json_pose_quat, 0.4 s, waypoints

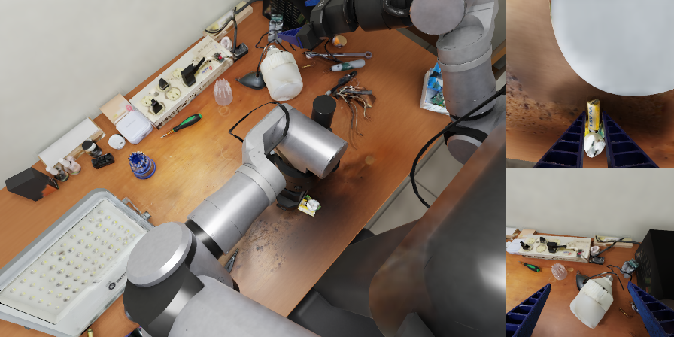R 444 -203 244, 81 16 -56, 18 -98 -2, 103. L 213 7 16, -7 -2 -100, 24 -97 0, 23. Camera 154 213 720, 24 -25 -94, -71 -70 0
{"right": {"position": [0.444, -0.203, 0.244], "rotation": [0.052, -0.880, -0.073, -0.467], "gripper": 0.103}, "left": {"position": [0.213, 0.007, 0.016], "rotation": [0.004, 0.992, 0.122, -0.036], "gripper": 0.023}}

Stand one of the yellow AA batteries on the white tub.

{"left": {"position": [0.212, 0.007, 0.015], "rotation": [0.004, 0.991, 0.130, -0.036], "gripper": 0.009}}
